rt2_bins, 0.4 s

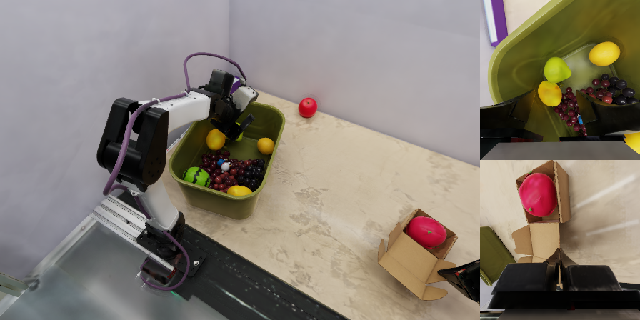R 264 -325 101, 55 21 -81, -39 -79 -46, 1. L 396 359 130, 65 3 -76, -22 -95 -23, 85. Camera -133 13 741, 55 31 -78, 50 -87 1

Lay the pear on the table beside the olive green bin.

0 128 128 128 128 128 128 255 128 128 128 128 128 128 0
